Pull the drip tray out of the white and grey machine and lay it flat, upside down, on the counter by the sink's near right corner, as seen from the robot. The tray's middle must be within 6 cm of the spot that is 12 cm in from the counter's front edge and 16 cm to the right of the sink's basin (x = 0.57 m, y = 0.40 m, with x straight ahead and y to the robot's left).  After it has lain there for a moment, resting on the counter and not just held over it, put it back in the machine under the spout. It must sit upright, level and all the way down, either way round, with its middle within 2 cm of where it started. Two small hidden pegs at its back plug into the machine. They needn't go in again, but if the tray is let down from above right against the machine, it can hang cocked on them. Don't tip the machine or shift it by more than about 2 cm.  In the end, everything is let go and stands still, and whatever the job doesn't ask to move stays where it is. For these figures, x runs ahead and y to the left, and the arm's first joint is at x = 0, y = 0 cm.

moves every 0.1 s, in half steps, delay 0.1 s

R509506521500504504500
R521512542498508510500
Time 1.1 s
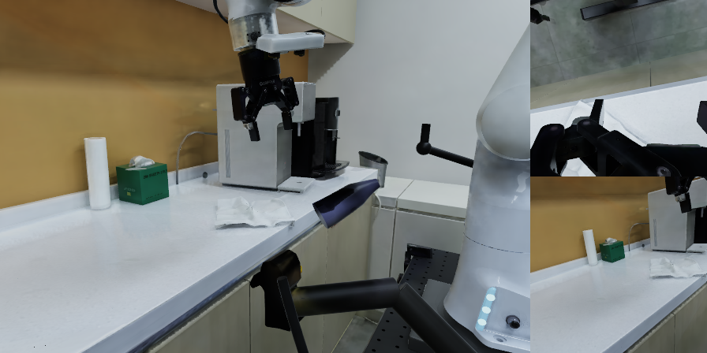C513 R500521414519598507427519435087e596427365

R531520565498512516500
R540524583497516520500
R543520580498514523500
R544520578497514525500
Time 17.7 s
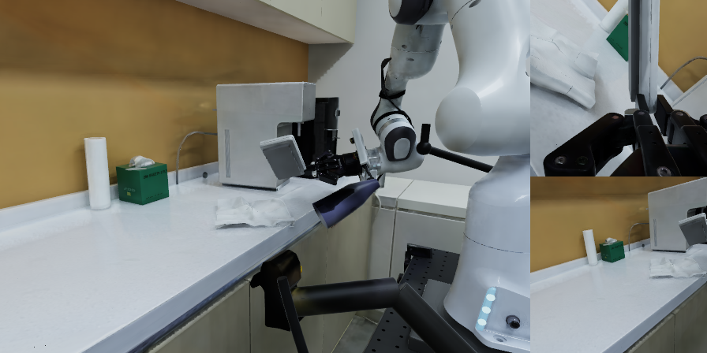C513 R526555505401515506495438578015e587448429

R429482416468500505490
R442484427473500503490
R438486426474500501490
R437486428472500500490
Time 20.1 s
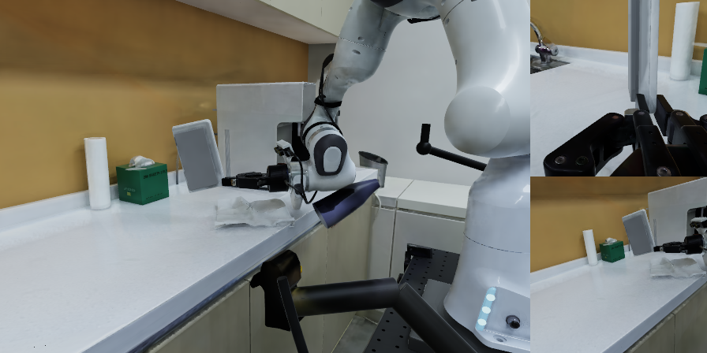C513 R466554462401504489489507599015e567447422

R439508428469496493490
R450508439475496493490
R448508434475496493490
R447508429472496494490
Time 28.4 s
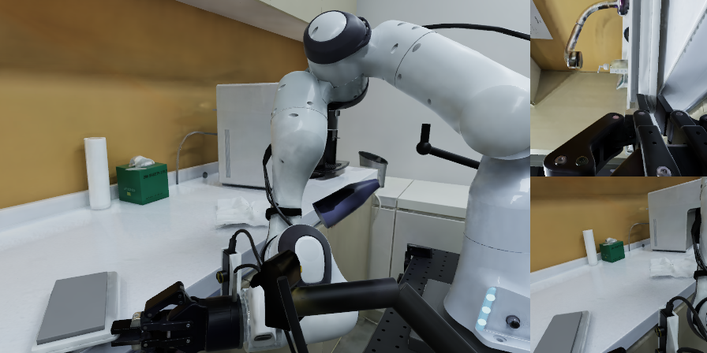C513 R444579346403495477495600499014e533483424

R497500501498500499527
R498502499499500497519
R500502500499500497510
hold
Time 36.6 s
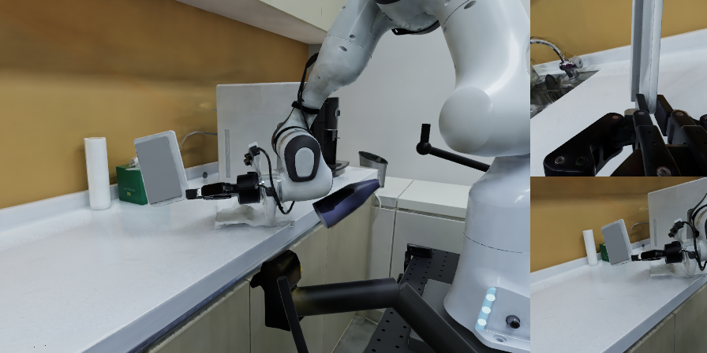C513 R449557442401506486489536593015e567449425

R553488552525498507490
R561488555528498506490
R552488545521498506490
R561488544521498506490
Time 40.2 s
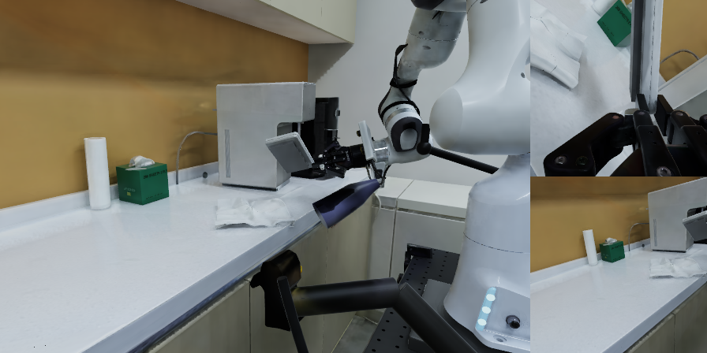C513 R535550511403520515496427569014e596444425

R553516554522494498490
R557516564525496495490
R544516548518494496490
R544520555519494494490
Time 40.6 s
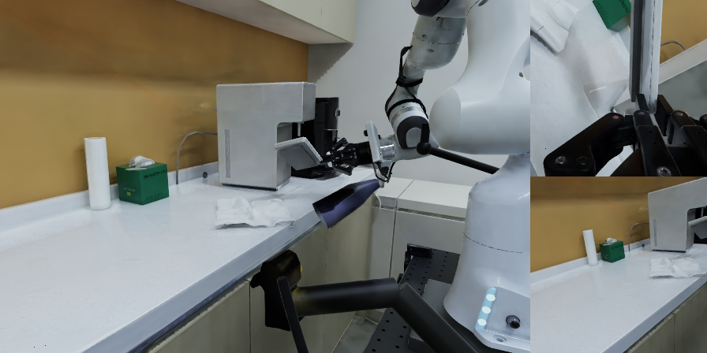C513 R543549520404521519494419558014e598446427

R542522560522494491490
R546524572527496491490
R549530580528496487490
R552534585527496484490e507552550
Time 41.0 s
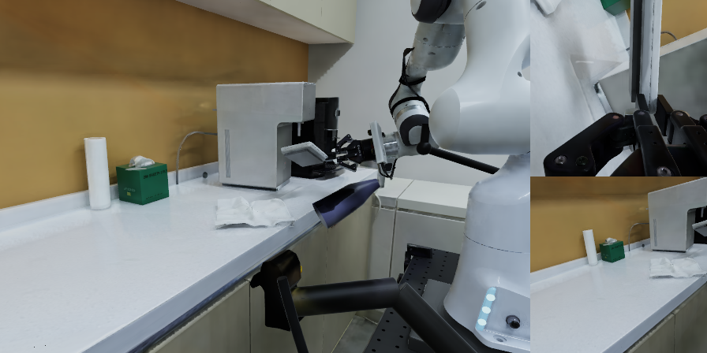C513 R549548530405523523490412546014e599449430

R550538589526494482490
R536538564518494487490
R529544566516490485490
R525552571516488480490
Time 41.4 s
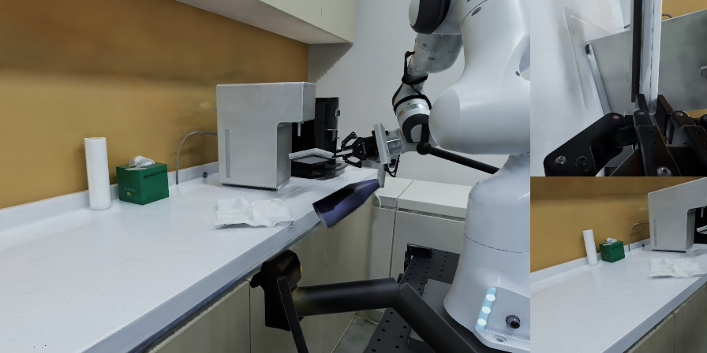C513 R556548540407525527484407534014e600453434

R529556583519486477490
R522552568513488481490
R511566568510482480490
R502582569506476477490
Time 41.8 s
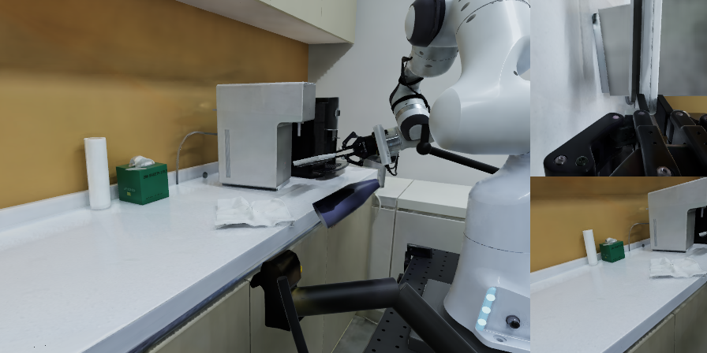C513 R560550551409531527475406522014e600459439

R496590575503474475490
R475596574499476478490
R460598566495480483490
R457592552494484487490
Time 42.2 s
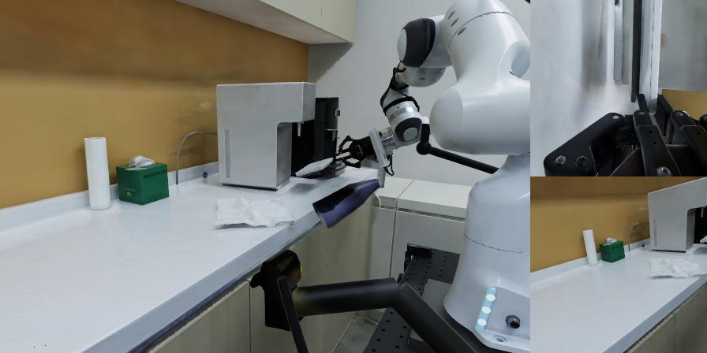C513 R558556561410539520463408513014e599469446

R456584539491490490490
R459572530490494492490
R466562522489496494490
R470554517489498496490
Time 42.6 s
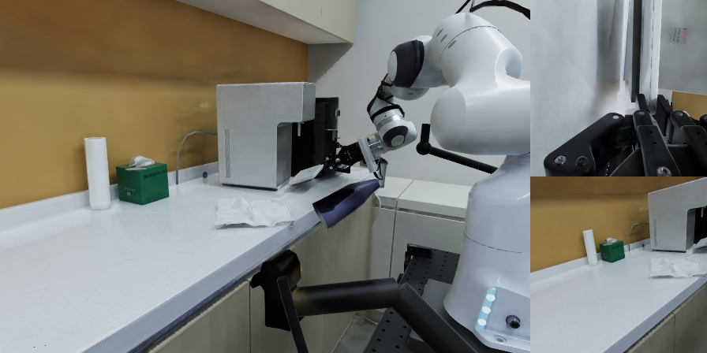C513 R551563567410541517460409511014e596480451

R483546511491498497490
R486544508491498497490
R489542507491500497490
R487542506491500497490
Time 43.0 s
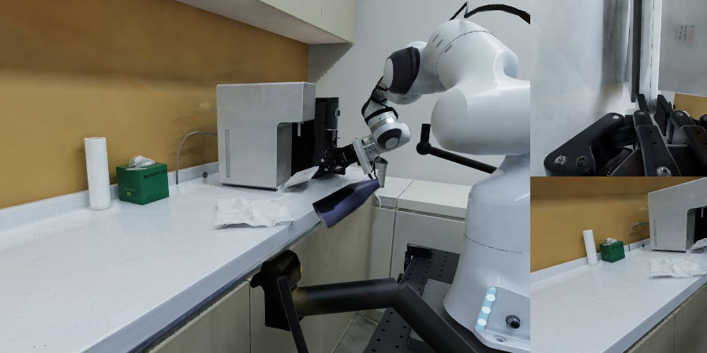C513 R547565569411542516459409510014e595483452

R483542505488500498490
R481542506488500498490
R481542506490500498490
R488540504490500498490
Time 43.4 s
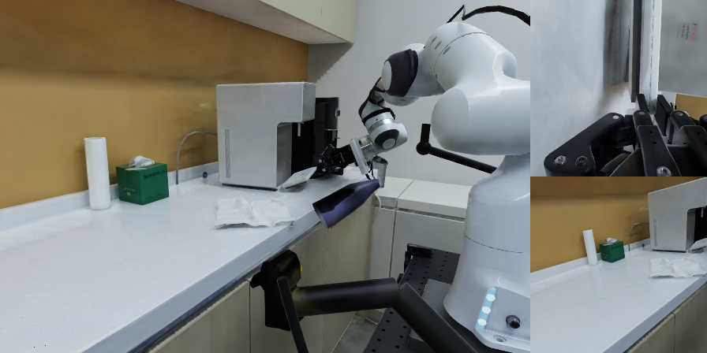C513 R545565570411542516459409510014e594484452

R493538502490500498490
R497536501490500498490
R500536500490500498490
R501536498490500498490
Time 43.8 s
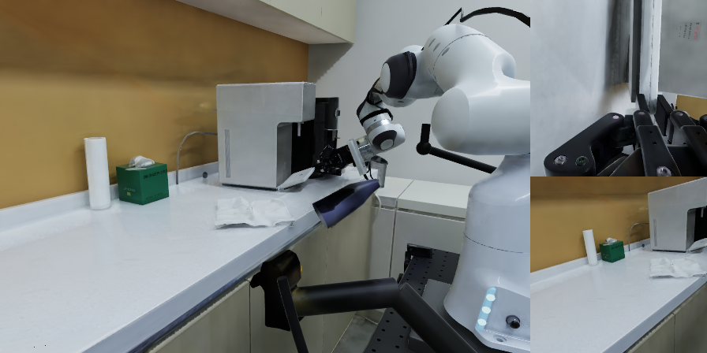C513 R544566570411542516459410510014e593486453

R501534498492500499490
R501524498494500500490
R501512498
R501508496
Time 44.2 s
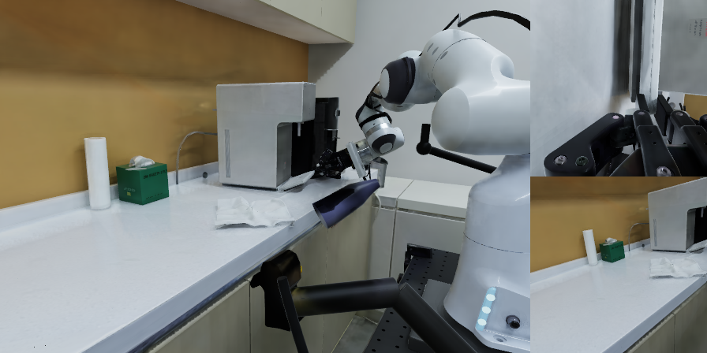C513 R544570571411543515459410514014e593489453

R504506495
R505508493
R505508493
R502514494502496494514
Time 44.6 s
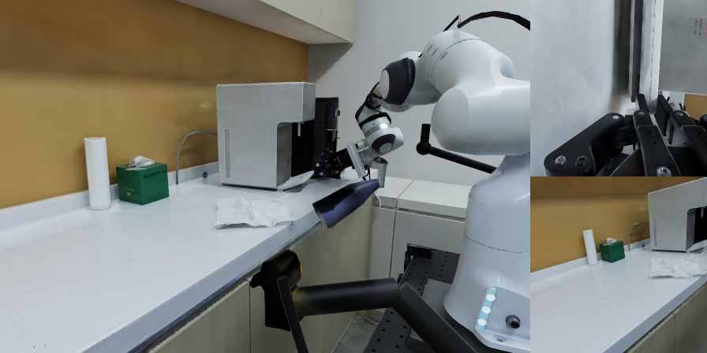C513 R543570571411543515459410514014e593489454

R498520495503496491507
R495528496505494487514
R489524502507496486507
R482514508511496487512
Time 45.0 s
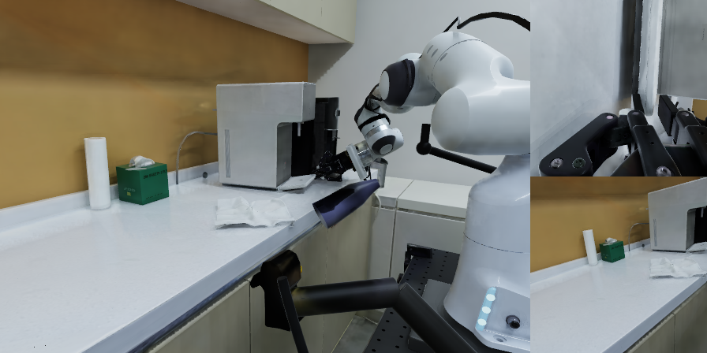C513 R544574569412546512455412514025e593490454

R479504511514496486505
R482500513512496490506
R487500512509498493500
R490504509508500495500
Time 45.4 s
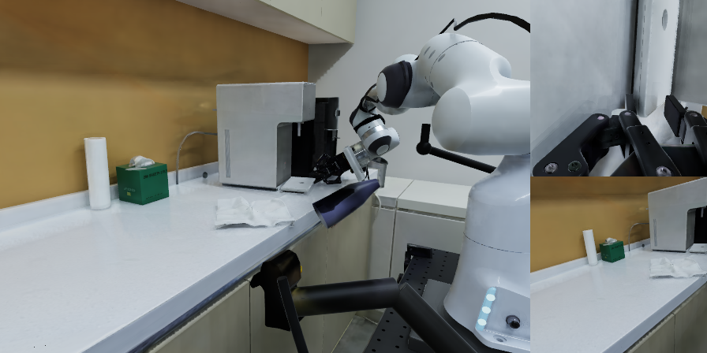C513 R542576569415551512451414511034e591491454

R493508508508500496500
R495510507508500496500
R498512506508500496500
R505512504508500496500
R510512502508500496500
R520510497508500496500
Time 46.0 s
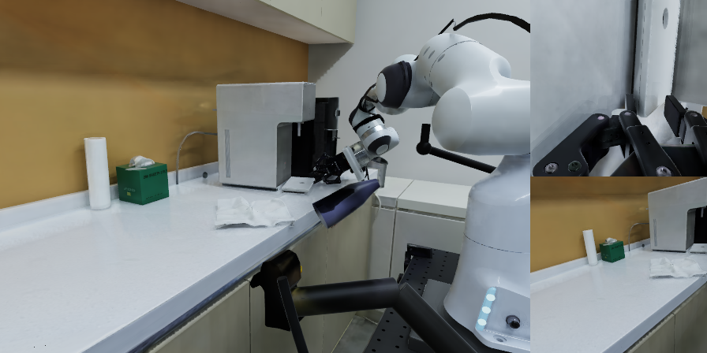C513 R542576570415551512450414511034e591491454

R530510494507500498500
R542494484506502496500
R554480475504504495500
R558460458503506493500
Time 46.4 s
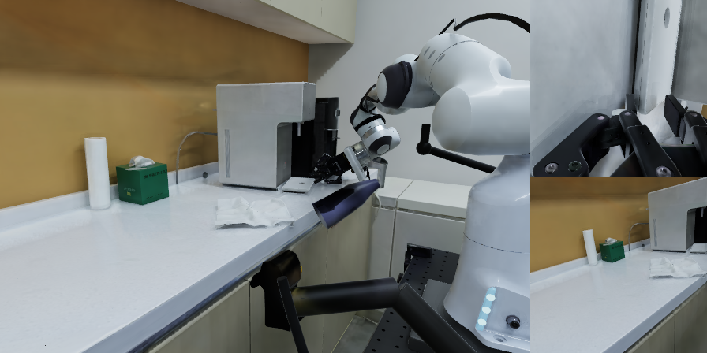C513 R544576570415551512450414510034e592490454

R556440440503510491500
R546418423502512488500
R537402411503516486500
R532394397502518484540
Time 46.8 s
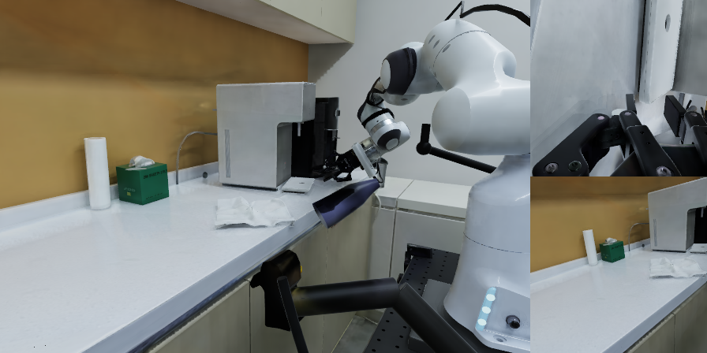C513 R553572566418555515447416513034e593480451

R529394383501520481540
R519420398501516485540
R512446417502510490540
R506470438502506494535
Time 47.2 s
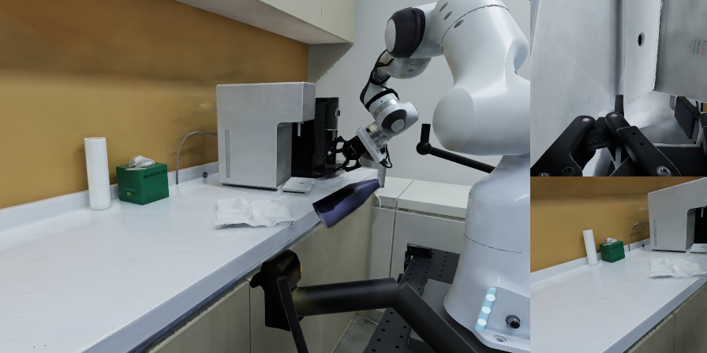C513 R556560557423560521442420517057e591462442

R506486455501504496526
R506492468503504497517
R505490476503504497509
R501488479
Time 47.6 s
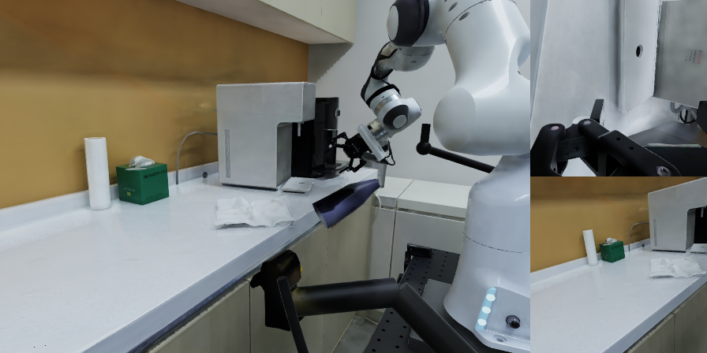C513 R557559553424562521441421518087e590457438

R498490482
R499496487
R499504491
R501508498
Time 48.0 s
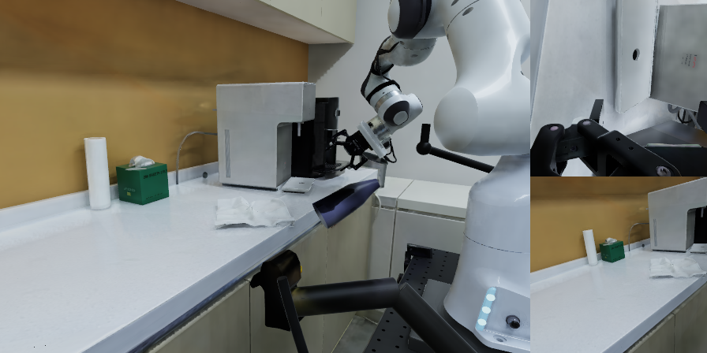C513 R557556551425563523440422518088e589454435

R501506503
R500504506
R499502508
R499502508
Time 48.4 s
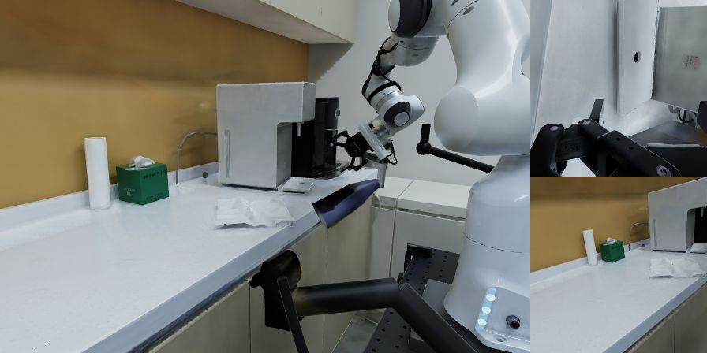C513 R557557550425562523441422518088e589453435

R499502508
R499502508
R499502508
R499502508
R499502508
R498502506
R499502504
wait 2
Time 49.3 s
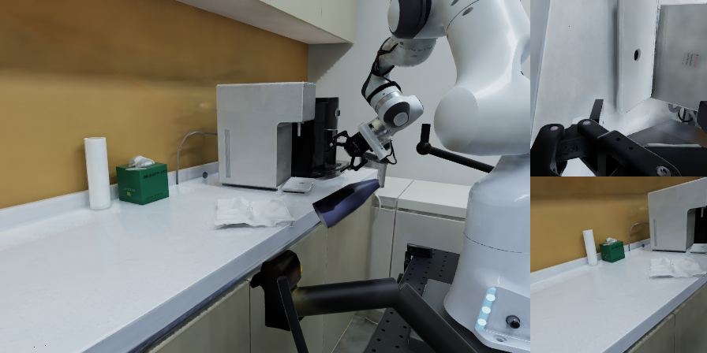C513 R557557551425562523441422518088e589454435

hold
hold
hold
hold
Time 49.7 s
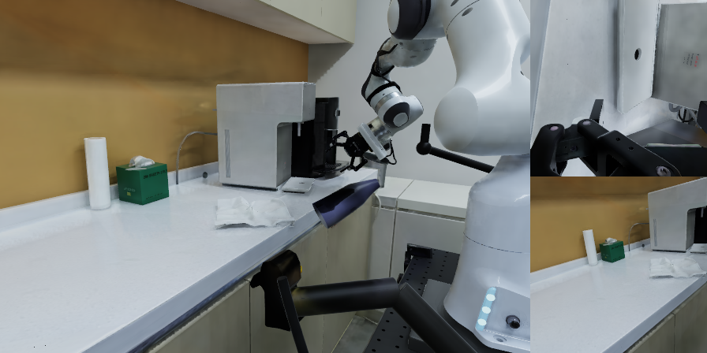C513 R557557551425562523441422518088e589454435

hold
hold
hold
hold
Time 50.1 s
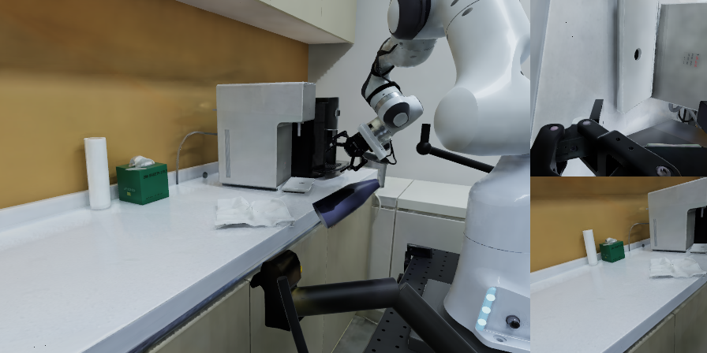C513 R557557551425562523441422518088e589454435

hold
hold
hold
hold
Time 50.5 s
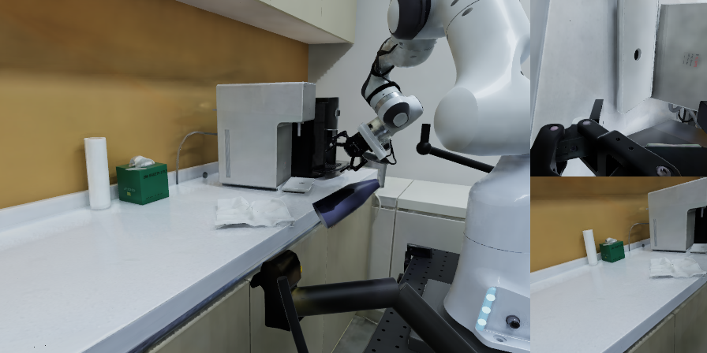C513 R557557551425562523441422518088e589454435

done
